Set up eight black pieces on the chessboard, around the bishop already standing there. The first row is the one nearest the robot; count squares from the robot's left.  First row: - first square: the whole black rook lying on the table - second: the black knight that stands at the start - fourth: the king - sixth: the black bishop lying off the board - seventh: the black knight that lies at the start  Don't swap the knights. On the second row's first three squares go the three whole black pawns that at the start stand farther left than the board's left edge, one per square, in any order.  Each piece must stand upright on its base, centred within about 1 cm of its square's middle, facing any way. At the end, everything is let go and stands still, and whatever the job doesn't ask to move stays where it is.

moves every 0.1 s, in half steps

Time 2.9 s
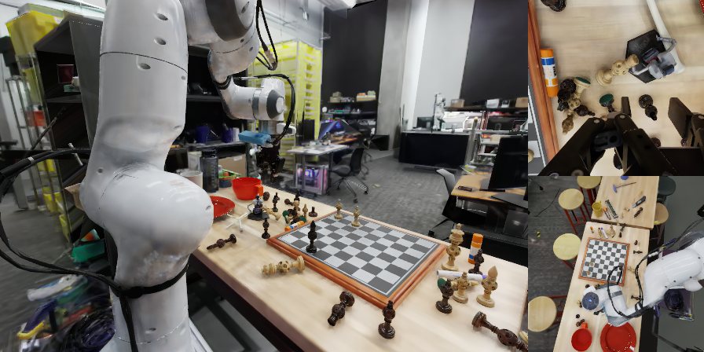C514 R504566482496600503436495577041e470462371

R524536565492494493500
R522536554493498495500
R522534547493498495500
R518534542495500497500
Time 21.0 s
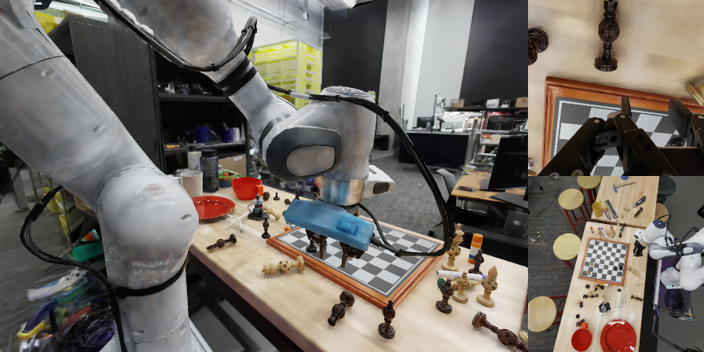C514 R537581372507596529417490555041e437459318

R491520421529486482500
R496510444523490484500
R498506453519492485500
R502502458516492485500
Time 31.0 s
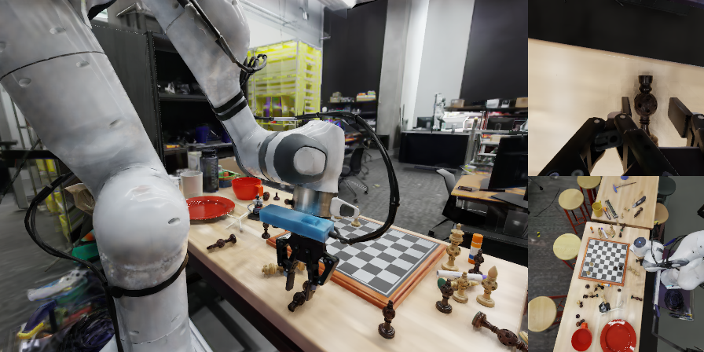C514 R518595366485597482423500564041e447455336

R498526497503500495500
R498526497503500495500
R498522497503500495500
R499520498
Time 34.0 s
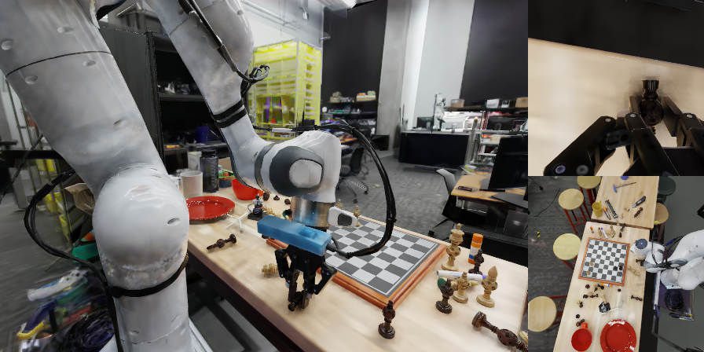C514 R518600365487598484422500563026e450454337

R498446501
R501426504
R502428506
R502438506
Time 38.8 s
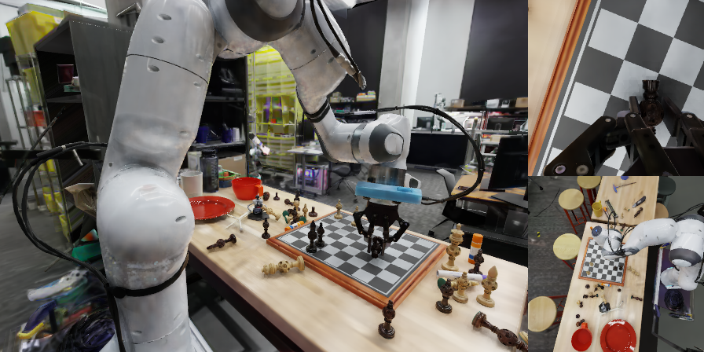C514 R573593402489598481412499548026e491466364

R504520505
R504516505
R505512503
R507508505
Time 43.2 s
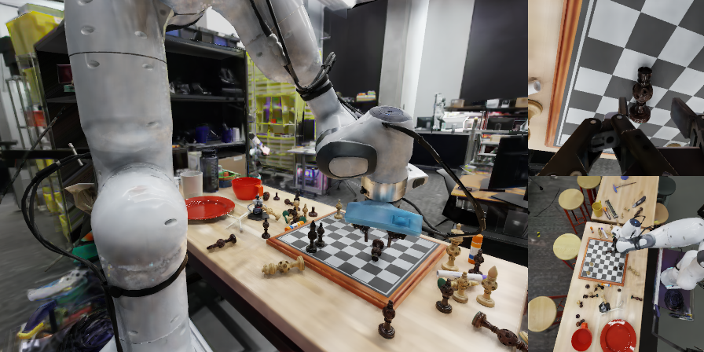C514 R572584400518592535413498550046e473456350

R489488486527494479500
R493488491522494483500
R497490492517494486500
R496490498513494487500
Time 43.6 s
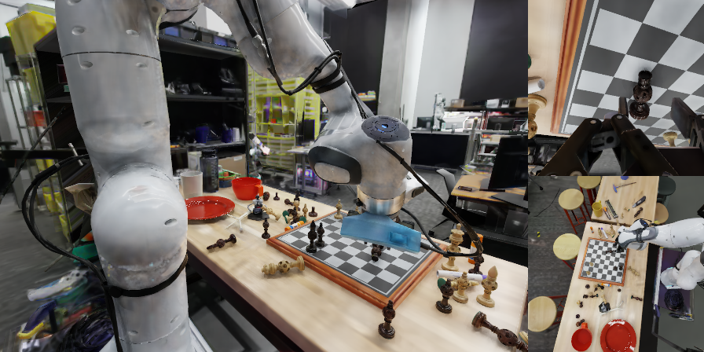C514 R571584397525585546413499550046e470456348

R497490505509494493500
R497490510506494495500
R497488512505494496500
R498488514505494496500
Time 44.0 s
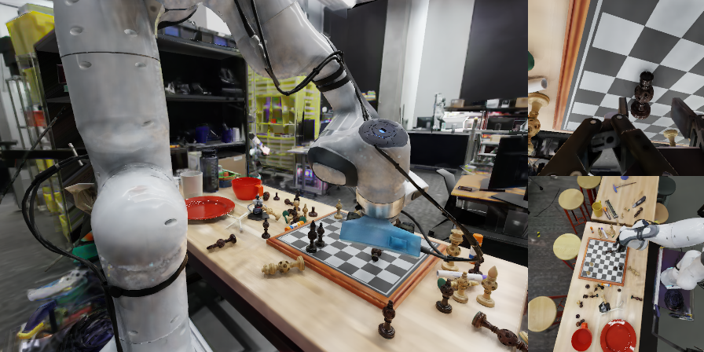C514 R571583396528583549413500550046e470456348

R498490514503494498500
R499492511503494498500
R499494508
R500498503
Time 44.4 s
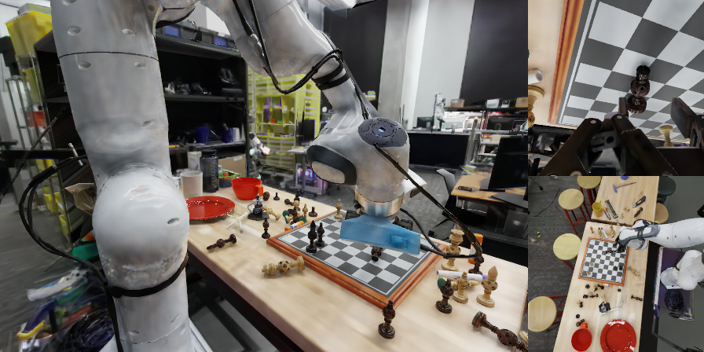C514 R571582398527582550412500548046e469456348

hold
hold
hold
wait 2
R508518514
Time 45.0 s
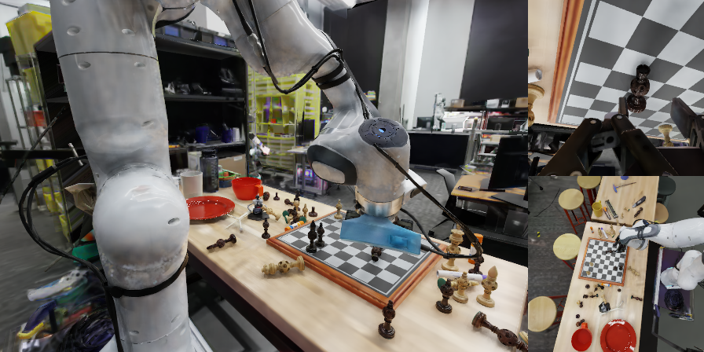C514 R571582398527582551412500547046e469456347

R516532523498502501500
R517536525
R524544524
R527544522
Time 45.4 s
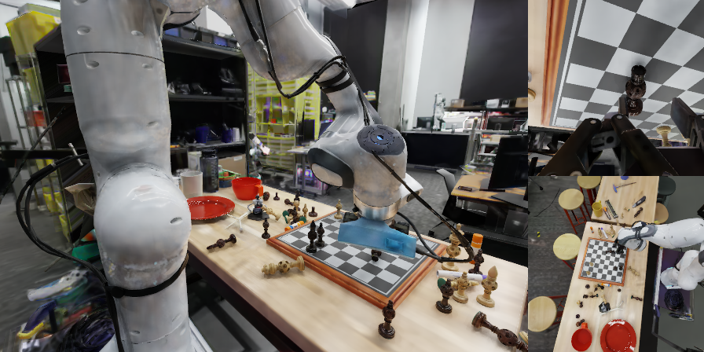C514 R570585401527581552412499547046e472456350

R528542519
R528540516
R526532513
R523530510496502498500
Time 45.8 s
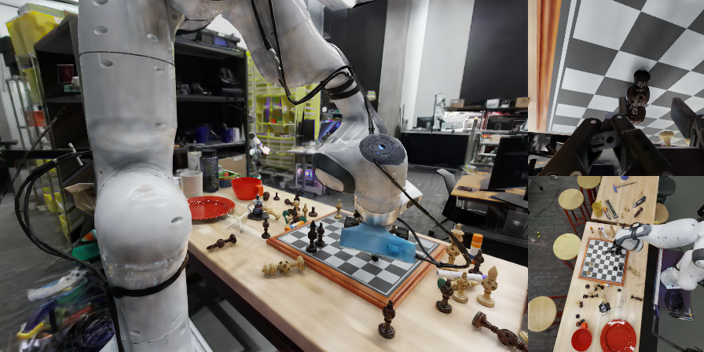C514 R572589403526581552412498547046e477458352

R523528510496502498500
R522528508493502498500
R519526508494502499500
R519524508494502499500
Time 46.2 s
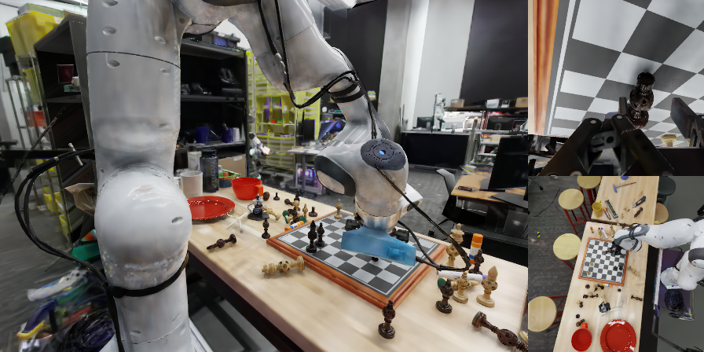C514 R573591405526581553412498547046e479459354

R518522506494504499500
R517520505493504498500
R514518502493502498500
R514516502493502498500
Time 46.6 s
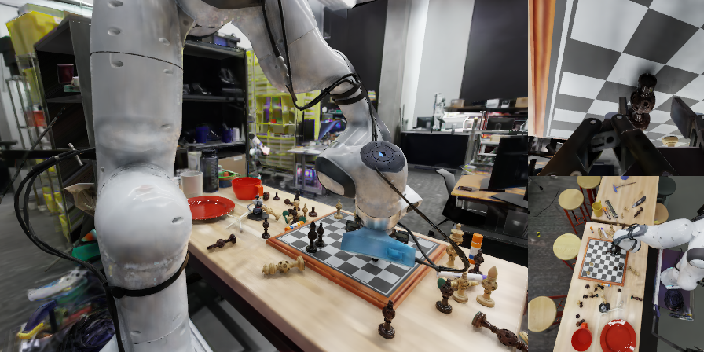C514 R573592405526581552412498547046e480459355

R513514500494502499500
R514512499494502499500
R513512500494502499500
R510512500
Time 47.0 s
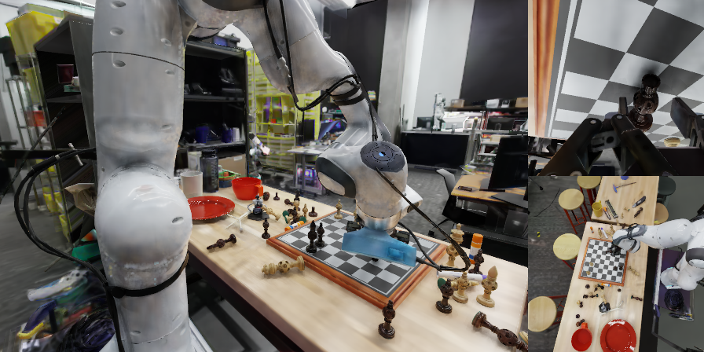C514 R574592405527581551412500547046e481460355

R507510499
R504506499
R503502498
hold
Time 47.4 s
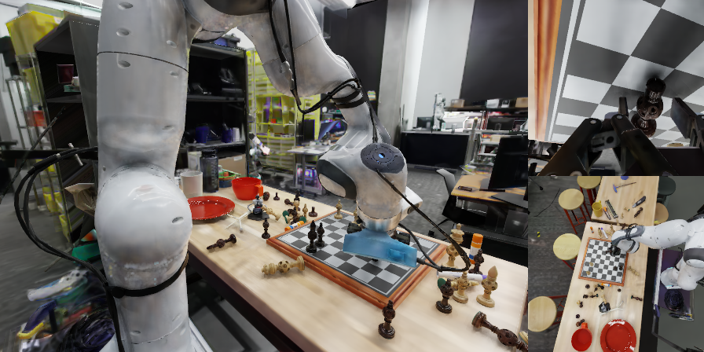C514 R575594405527582550412500547046e482460356

R500496497
R500496497
R499496498
R497496500
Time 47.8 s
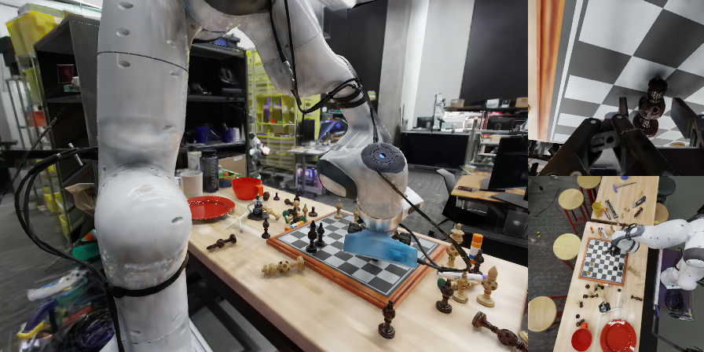C514 R575594405527582550412500548046e482460356

R497496500
R497496500
R497496500
R497496500
R497496500500500500460
R497496500500500500460
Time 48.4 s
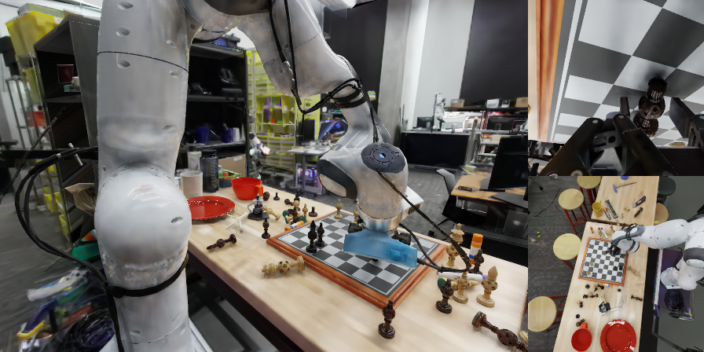C514 R575594405527582550412500548038e482460356

R497498500500500500460
R497498500500500500467
R496500498500500500475
R496500498500500500475
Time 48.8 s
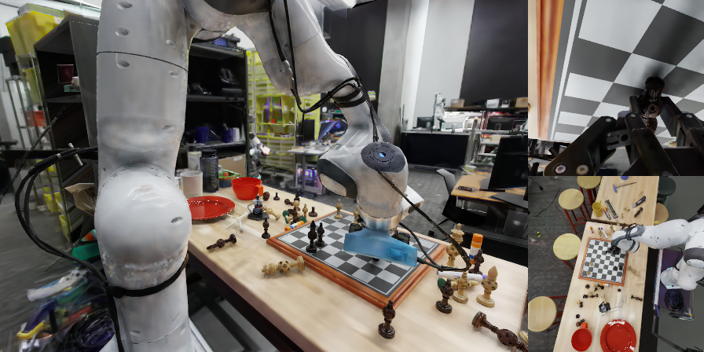C514 R575593405527582550412500548025e482460356

R496502498500500500475
R496502498
R496500498
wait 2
R500486500
R500470500
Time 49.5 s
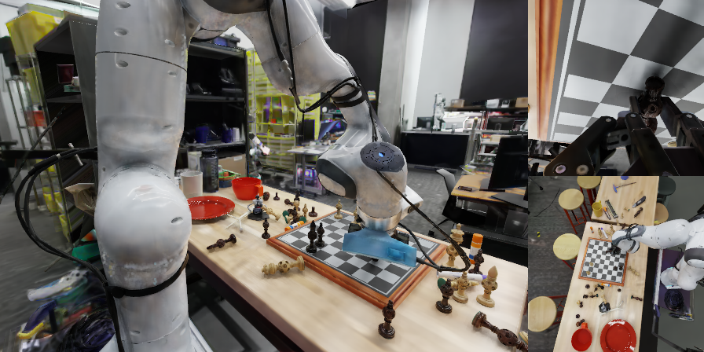C514 R575593405527582550412500548025e481460355

R501446502
R500428500
R497432500
R496442498
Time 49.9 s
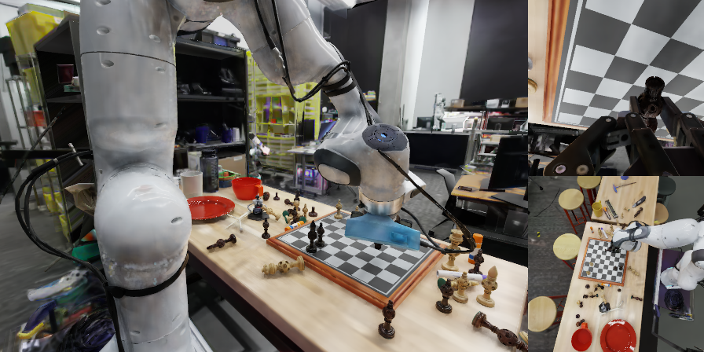C514 R576584406528582550412501548025e476458353

R492466496
R493486495
R495498497
R499504498
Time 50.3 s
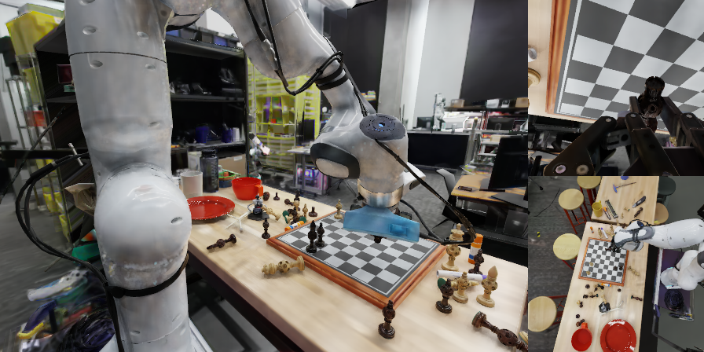C514 R575581405529582550413501549025e472456351

hold
hold
hold
hold
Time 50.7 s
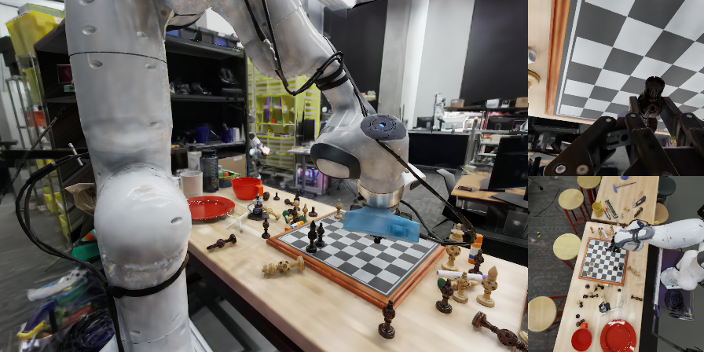C514 R575581405528582550413500548025e472456350

hold
hold
R502500503
R502500503
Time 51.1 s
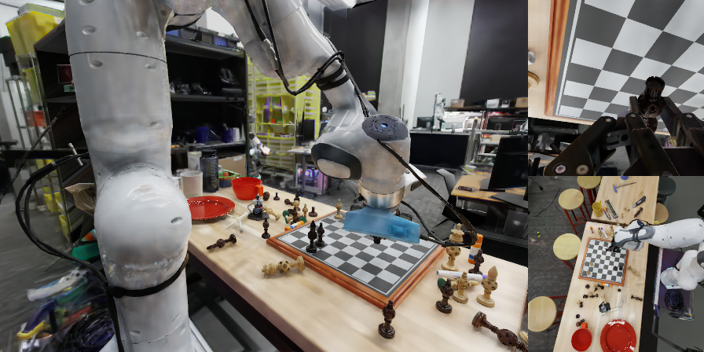C514 R575581405527582550412500548025e473456350

R502500503
R502488503496500501490
R502474503490500503490
R502446503482498507490
R500442503484500505490
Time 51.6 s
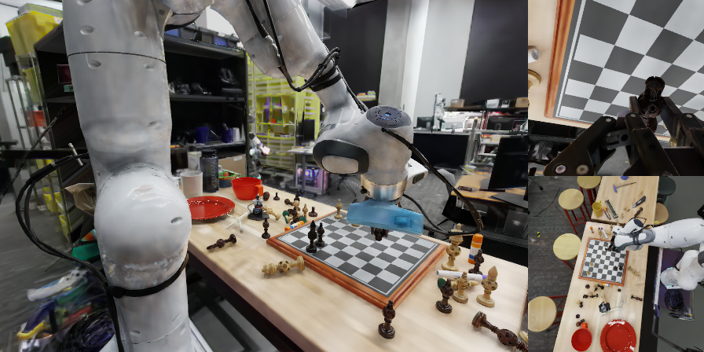C514 R575578405524586544412501547025e471456350

R496418501479500506490
R495432497484502505490
R495420494475500507490
R493410495467500511490
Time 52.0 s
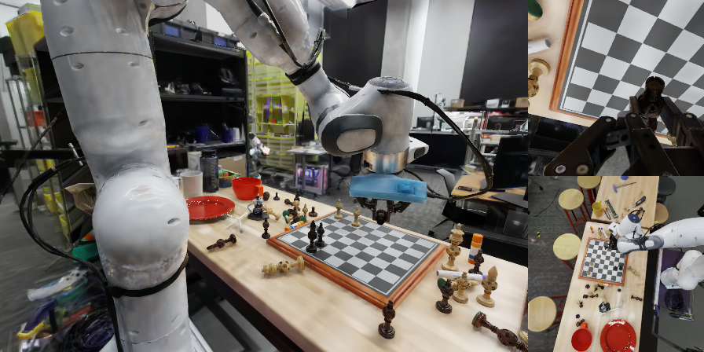C514 R575568405520592533411503546025e466455347

R487422500458500515490
R482438507456500515490
R462468520454500516490
R444492532455498518490
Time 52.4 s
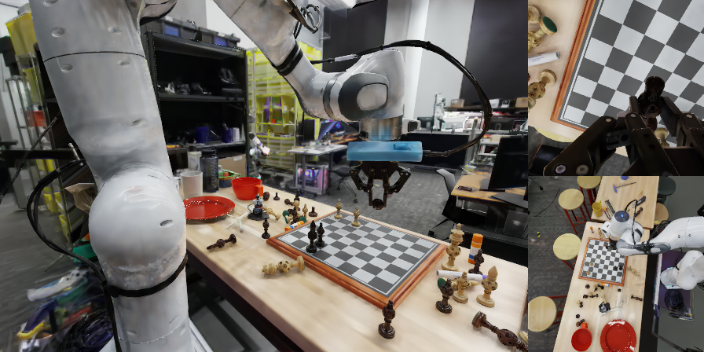C514 R570560404512599510411506544025e463455347

R430506540455498518490
R423514548458498518490
R441514544468498515490
R439514549470496514490
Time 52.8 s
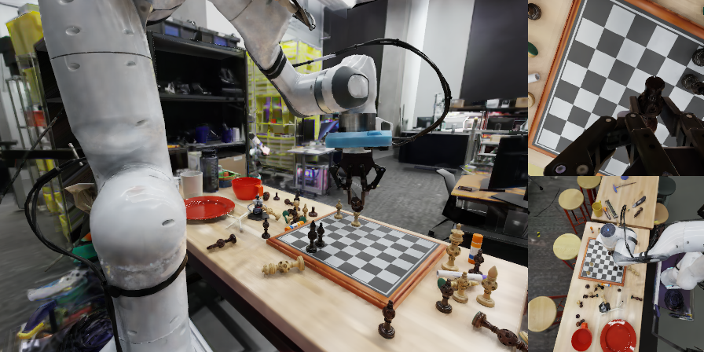C514 R559561408504599488410508542025e464455350

R433514548468496515490
R442510546473496514490
R436512551471496515490
R430512553467496516490
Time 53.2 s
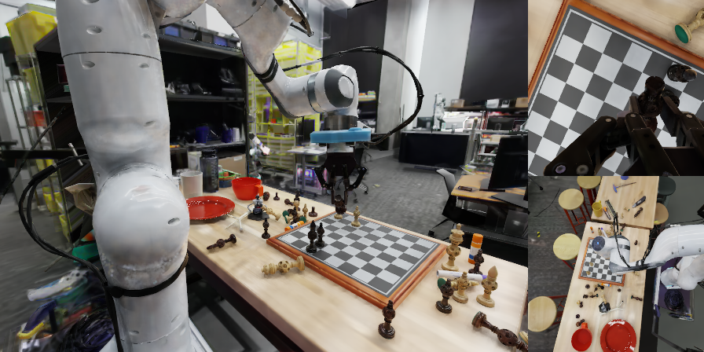C514 R549562412497596472409509540025e468456354

R440512550473496514490
R434514555471496515490
R428516557468496518490
R437514550472496517490
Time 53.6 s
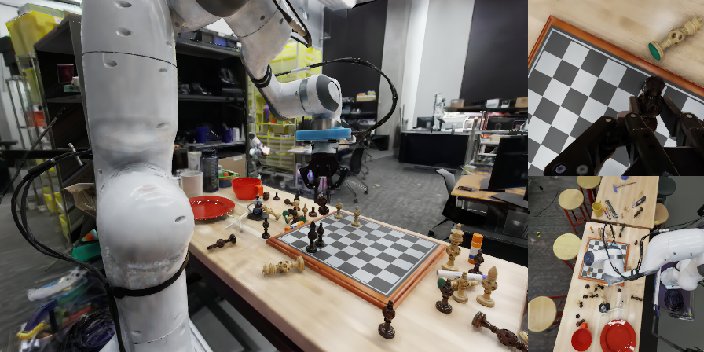C514 R538563416491589456408509538025e473459360

R432516556471496518490
R427516556468496521490
R437514553472496517490
R437516555469496519490
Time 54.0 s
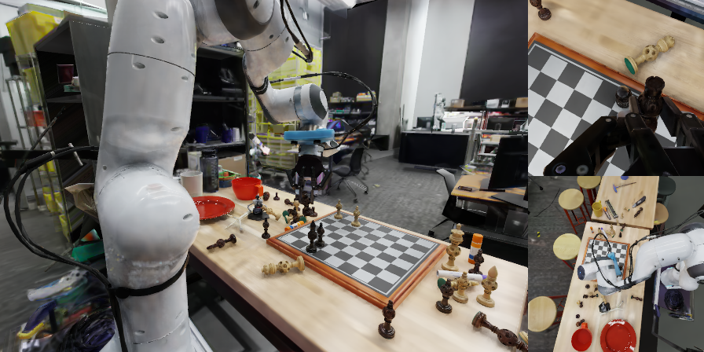C514 R528565420485580442407508536025e479463368

R433516554463496521490
R445522546459498525490
R458534544457498526490
R477560539463498524490
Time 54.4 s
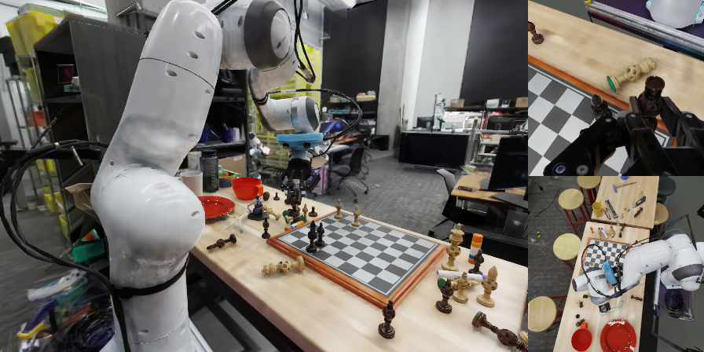C514 R520566423479564426406507533025e487471379

R489578534471498521490
R494572528481500518490
R494564525490500513490
R493550523495500509490
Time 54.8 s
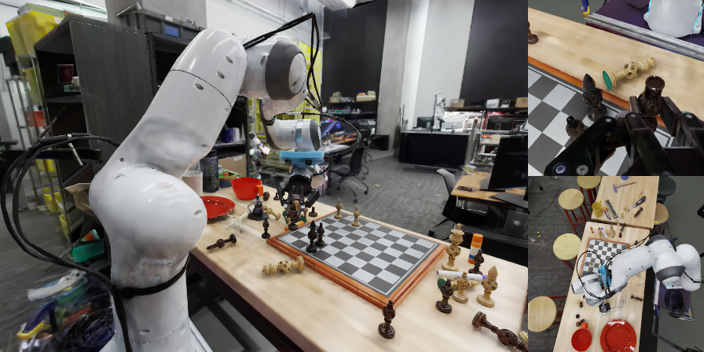C514 R521577424475553419406505533025e494482388

R490540523499500506490
R489532522
R488530520
R488528520502498506490
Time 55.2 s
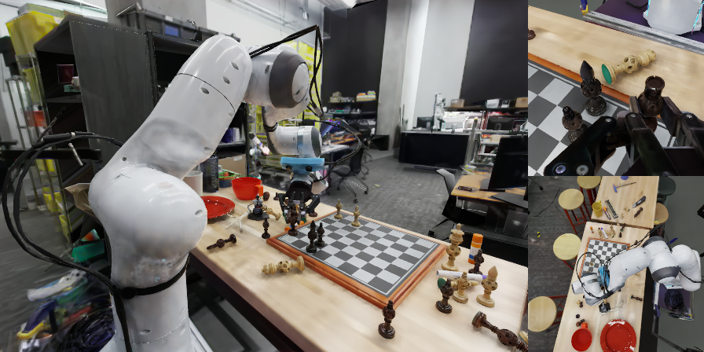C514 R521581424474552418406505533025e496485390

R488530520504498505490
R488532520504498505490
R488534520505498503490
R489532519505498503490
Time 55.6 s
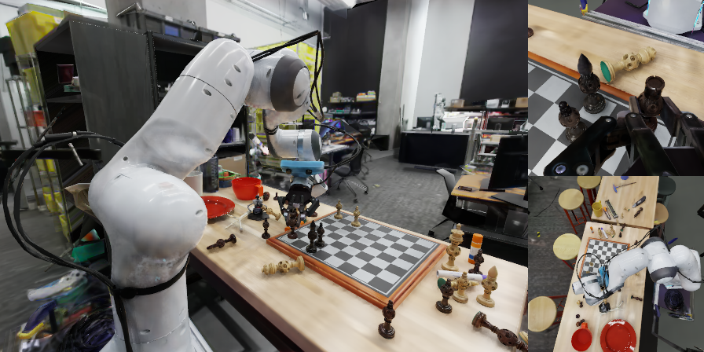C514 R521583424474550418406504533025e497487391

R491526520505498503490
R491520520505498503490
R489518522507498502490
R489516522507498502490
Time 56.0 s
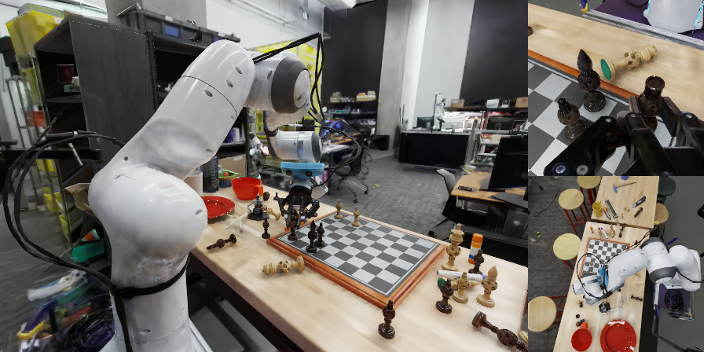C514 R521584424473550418406504533025e497487391

R489516522507498502490
R488514517505498503490
R492510512
R492506506
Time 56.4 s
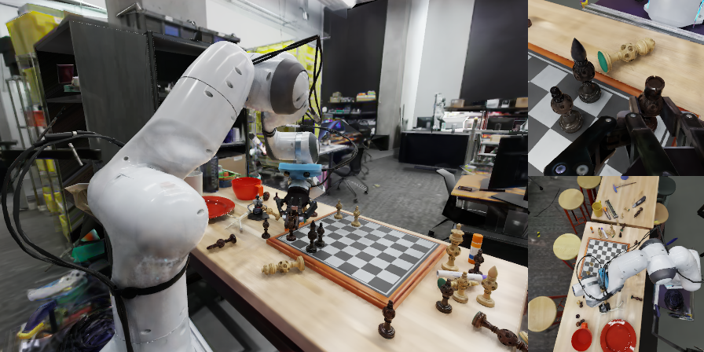C514 R520586427475552418405504531025e496488392

R497502502
R497502502
R496502501
R496502501
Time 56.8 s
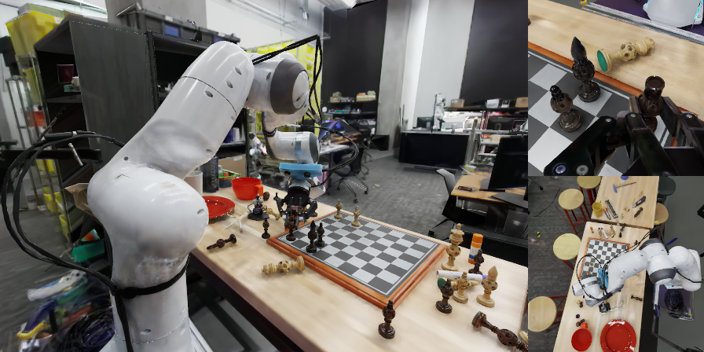C514 R520586427474552419405503532025e496488392

R496502501
R496502501
R497502500
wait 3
R497502500500500500520
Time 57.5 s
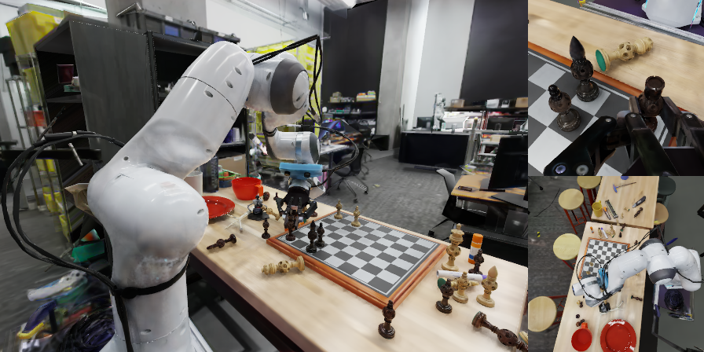C514 R520586427474552419405502532025e496488392

R499502498500500500520
R499502498500500500520
R500498497500500500513
R502494496
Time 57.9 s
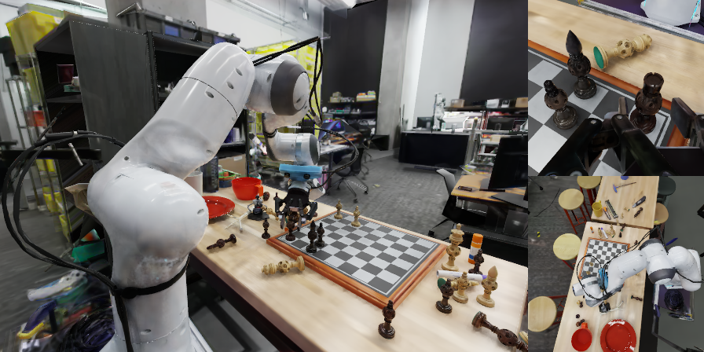C514 R519587427473552419405501532045e497488393

R503492498
R503492498
R503492498
R503492498
R503492498
R502492499
R500494497
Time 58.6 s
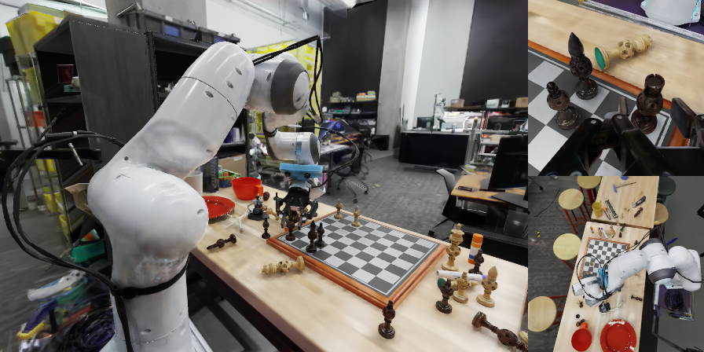C514 R520587427473553419405502533045e497488392

R501484502
R502474506
R505444516501498502500
R508420527504498502500
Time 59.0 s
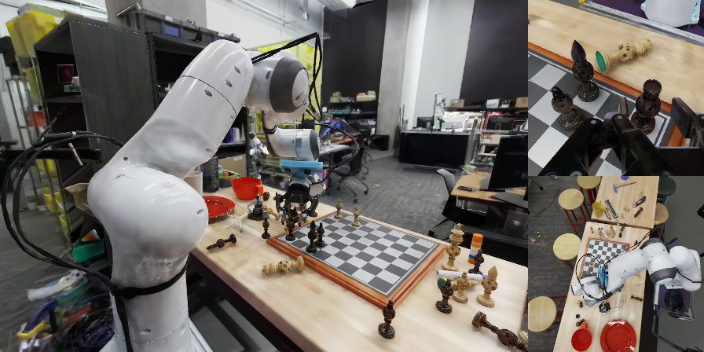C514 R520583428474554420405502532045e496486392

R509420534517494502500
R507430535528492503500
R506456546538488506500
R509480557545486505500
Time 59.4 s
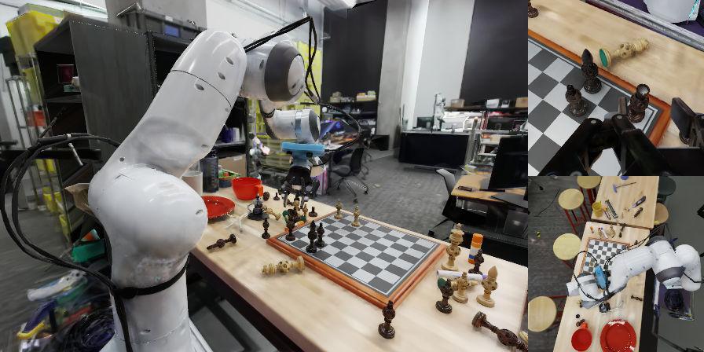C514 R522573434476562425404498529045e493482389

R510500571545484505500
R509508579542484505500
R509512572534486504500
R508512578534486504500
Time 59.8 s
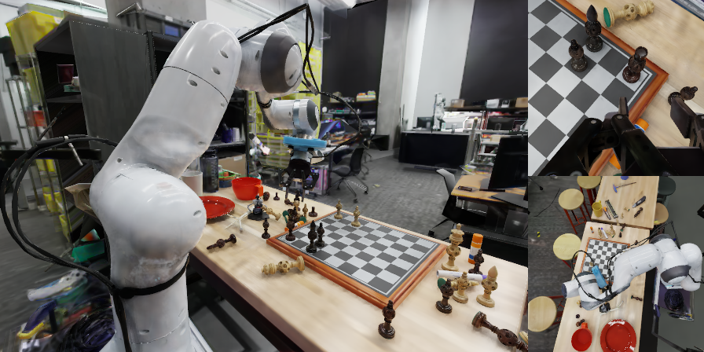C514 R524572447482578440402492519045e491478386

R513510587535486503500
R513508584532486502500
R516504587532486502500
R516504594534484501500
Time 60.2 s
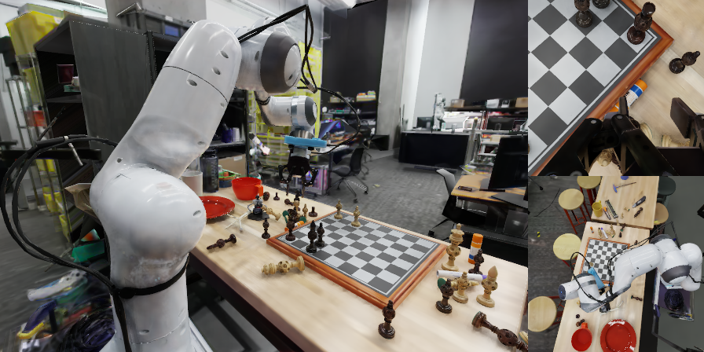C514 R526573457486586451401490511045e491478386

R516506587532486502500
R517506592534484501500
R518508596534482501500
R516510587531484501500
